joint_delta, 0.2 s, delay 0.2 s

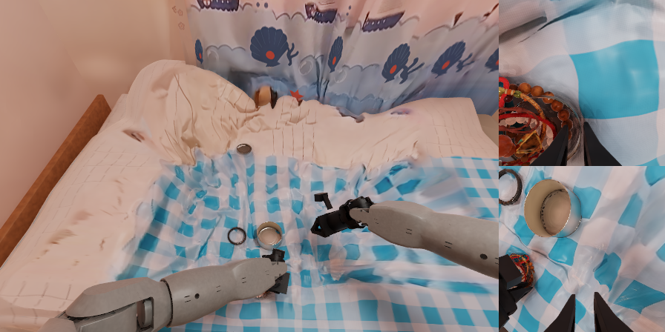R joints -51 -50 91 84 -91 -35 -1, 532 -170 175, 14 45 -88, 42 -83 -36, 15. L joints 33 22 -88 -74 105 34 -48, 384 -24 29, 1 -8 -100, -28 -96 7, 13. Torso joints -292. Base. Camera 158 61 981, 63 0 -77, 0 -100 0

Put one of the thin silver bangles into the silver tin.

R500500500500500500500499 L500498500501501500500487 B500500500
